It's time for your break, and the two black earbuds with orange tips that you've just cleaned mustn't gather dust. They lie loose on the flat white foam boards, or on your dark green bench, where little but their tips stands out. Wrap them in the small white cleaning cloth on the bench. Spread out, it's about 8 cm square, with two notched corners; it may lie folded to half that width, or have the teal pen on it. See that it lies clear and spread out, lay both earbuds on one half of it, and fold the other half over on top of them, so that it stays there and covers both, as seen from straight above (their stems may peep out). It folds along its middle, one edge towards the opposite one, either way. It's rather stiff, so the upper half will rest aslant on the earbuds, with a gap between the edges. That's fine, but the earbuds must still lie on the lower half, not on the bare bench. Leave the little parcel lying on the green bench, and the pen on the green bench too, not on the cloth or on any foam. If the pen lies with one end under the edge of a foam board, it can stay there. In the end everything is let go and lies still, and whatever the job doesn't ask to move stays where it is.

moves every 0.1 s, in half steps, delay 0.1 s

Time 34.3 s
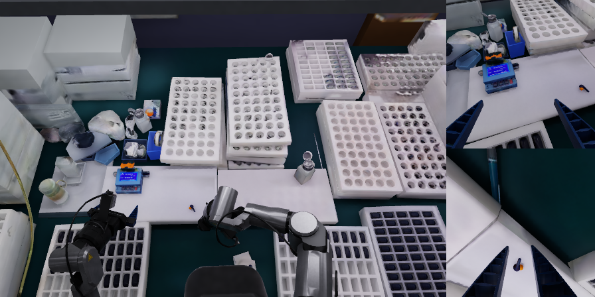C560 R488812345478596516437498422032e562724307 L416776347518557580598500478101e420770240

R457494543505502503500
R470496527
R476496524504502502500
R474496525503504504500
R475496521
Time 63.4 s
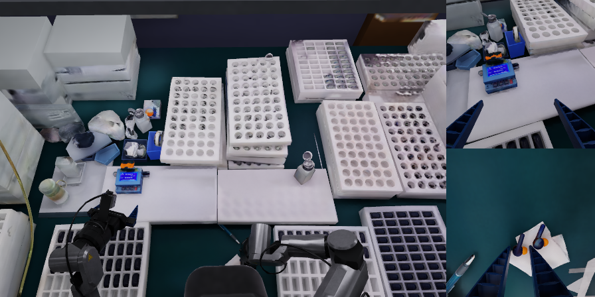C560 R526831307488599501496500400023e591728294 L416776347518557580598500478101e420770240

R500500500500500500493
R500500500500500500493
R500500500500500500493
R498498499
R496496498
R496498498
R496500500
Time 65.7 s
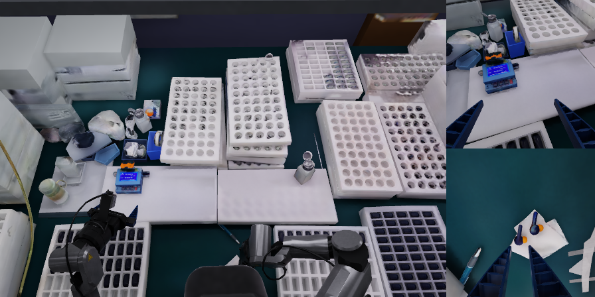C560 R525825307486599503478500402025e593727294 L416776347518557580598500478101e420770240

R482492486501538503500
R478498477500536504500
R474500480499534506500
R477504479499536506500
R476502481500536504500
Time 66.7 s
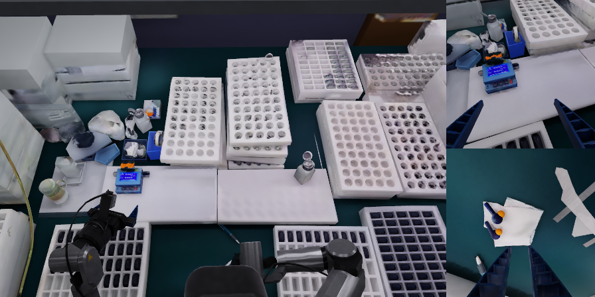C560 R517824302485598513427498432025e591737290 L416776347518557580598500478101e420770240

R489500490499512502500
R490500493501520503500
R486502488500522504500e489506503
R489502490498516504500e488498510
R494500495
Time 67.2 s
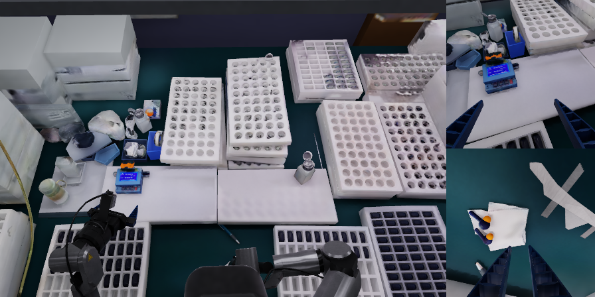C560 R514824300486598516417497445025e589740289 L416776347518557580598500478101e420770240

hold
hold
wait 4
R502510496
R503520495
R506524492
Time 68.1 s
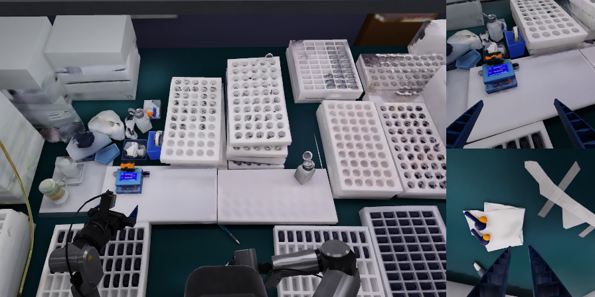C560 R514825299485598516416496445025e588740290 L416776347518557580598500478101e420770240

R506518492
R505514496e496496507
R504516497e494494508
R504512502
R502512501
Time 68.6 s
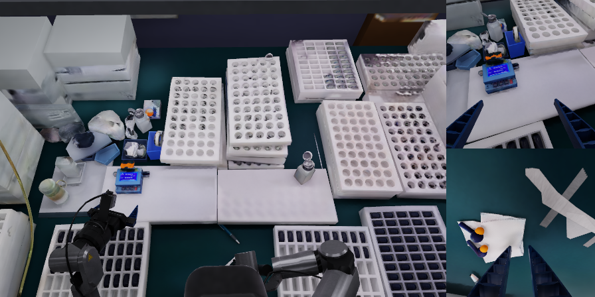C560 R514829298485598516416496445025e588740289 L416776347518557580598500478101e420770240

R500512500
R503512499
R504508497498500499483
R504504497501500498483
R501502498500500500494
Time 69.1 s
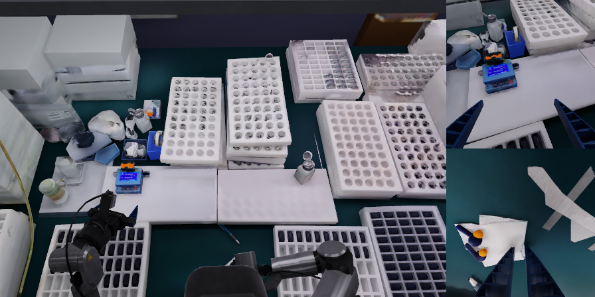C560 R514831299485598516416496445012e588741289 L416776347518557580598500478101e420770240

R500502496
hold
hold
hold
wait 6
R502486501
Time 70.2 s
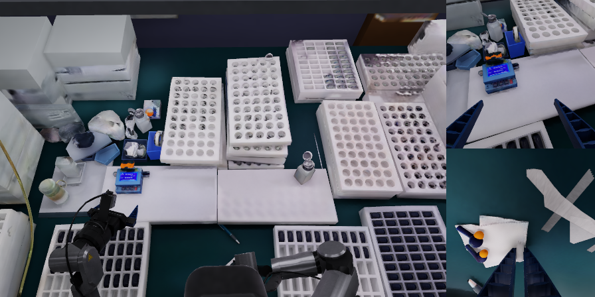C560 R514832298485598516416496445009e588741289 L416776347518557580598500478101e420770240

R502472501
R501464507
R503464508504500502500
R510468512
R513472514504502502500
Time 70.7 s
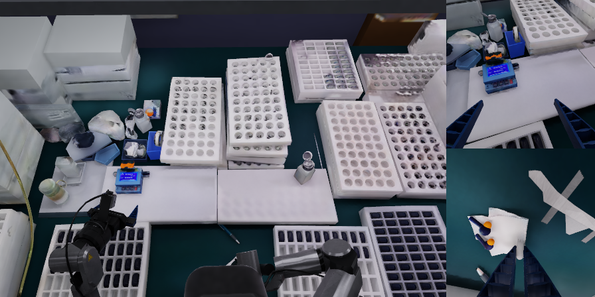C560 R516825298485598516416496446009e590737290 L416776347518557580598500478101e420770240

R519478519
R523484517e519464507
R522490518e517466507
R521494516500502500500
R517498511
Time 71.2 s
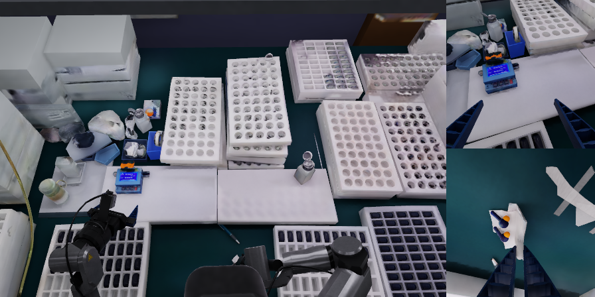C560 R521821302485597517415496447009e595731290 L416776347518557580598500478101e420770240

R509498509
R505500507
R505502507
R509504509
R510506507
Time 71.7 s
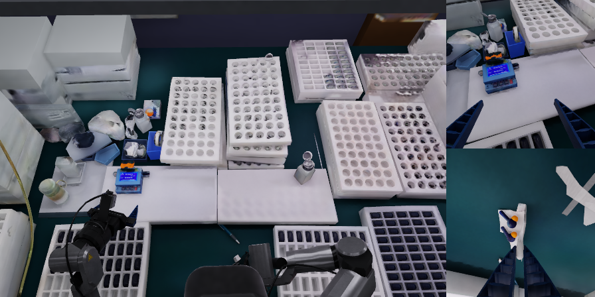C560 R524821304485597517415496447009e597729289 L416776347518557580598500478101e420770240

R510506507
R506504501500502500511
R503502499500502500511
R501500498500500500507
hold
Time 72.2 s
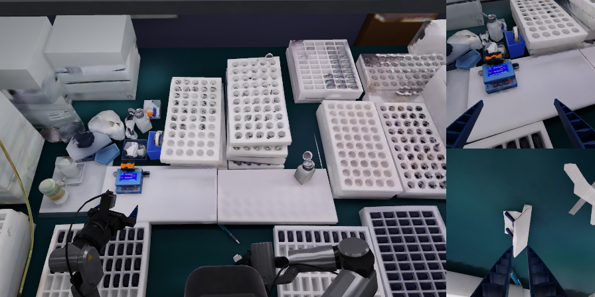C560 R526822305485597518414496448020e598729289 L416776347518557580598500478101e420770240

hold
hold
hold
hold
hold
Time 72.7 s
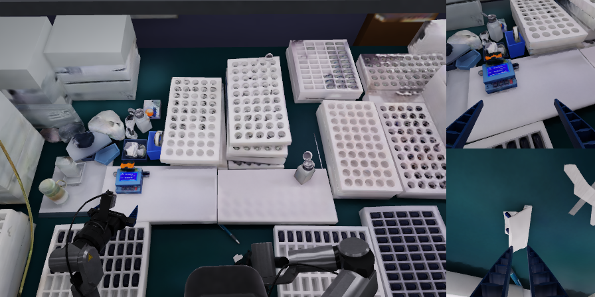C560 R526822305485597517414496448020e598729289 L416776347518557580598500478101e420770240

hold
hold
hold
hold
hold
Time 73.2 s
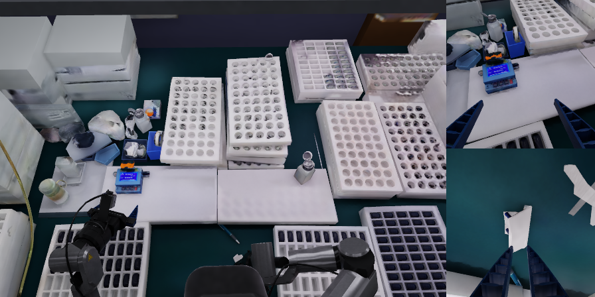C560 R526822305485597517415496448020e598728289 L416776347518557580598500478101e420770240

hold
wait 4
R498478499
R497456501
R484444517505500507530
R474442529508502515530
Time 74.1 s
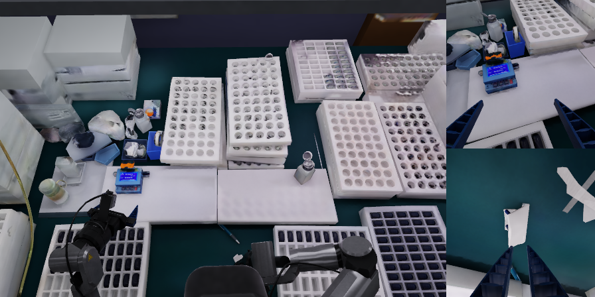C560 R525817305484597518415495448027e599726289 L416776347518557580598500478101e420770240

R456436540509502523516
R445430553510502523500
R465456536507502513500
R489484512
hold
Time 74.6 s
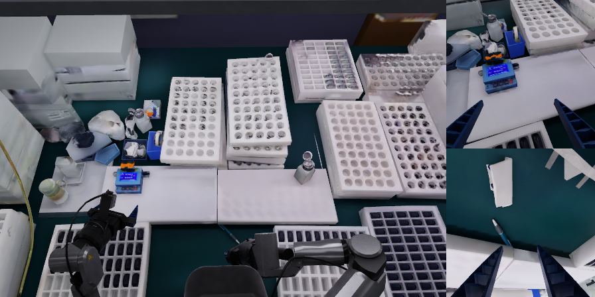C560 R516804314471592524415486449050e601720290 L416776347518557580598500478101e420770240

hold
hold
hold
hold
hold
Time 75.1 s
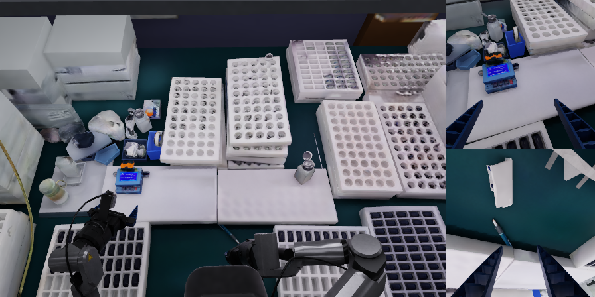C560 R516804313471593524415486449050e601720290 L416776347518557580598500478101e420770240

hold
hold
hold
hold
hold
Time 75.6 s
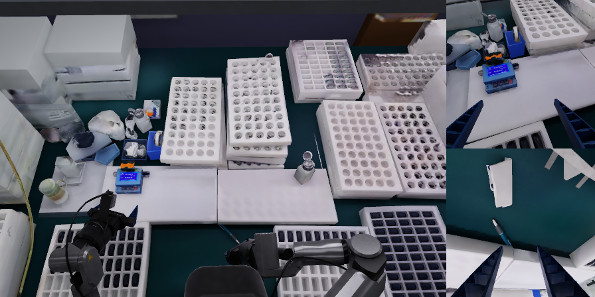C560 R516803313471593524415486449050e600720290 L416776347518557580598500478101e420770240

hold
hold
hold
hold
hold
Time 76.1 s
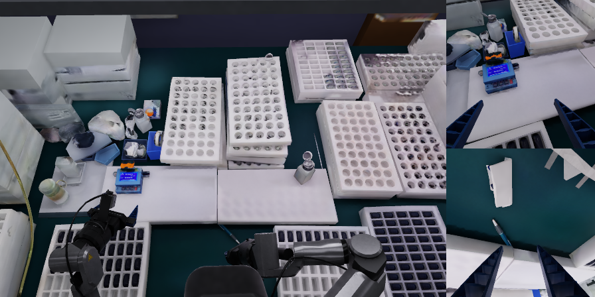C560 R516803313471593524415486449050e600720290 L416776347518557580598500478101e420770240

done
